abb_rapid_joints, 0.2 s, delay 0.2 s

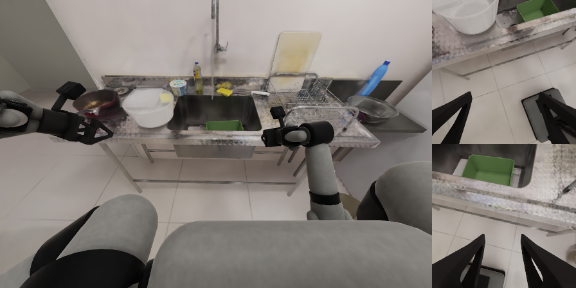R joints 8 14 -1 -146 14 88 -1, 517 -166 110, 69 15 -71, 21 -98 0, 49. L joints 32 68 82 -134 45 79 -61, 408 419 240, 60 -23 -76, -35 -94 0, 89. Torso joints 709. Base. Camera 67 57 533, 70 0 -72, 0 -100 0
T_ROB_R: MoveAbsJ [7.8,14.2,-0.5,-145.9,14.0,87.9,-1.2], vmax, fine, tool0;
T_ROB_R: g_MoveTo 48.9;
T_ROB_L: MoveAbsJ [32.1,68.1,81.6,-133.6,44.9,78.8,-61.4], vmax, fine, tool0;
T_ROB_L: g_MoveTo 89.0;
Set_torso [708.5];
Set_base [0.0,0.0,0.0];

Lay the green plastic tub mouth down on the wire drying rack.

T_ROB_R: g_MoveTo 50.1;
Set_base [18.8,4.4,-0.1];
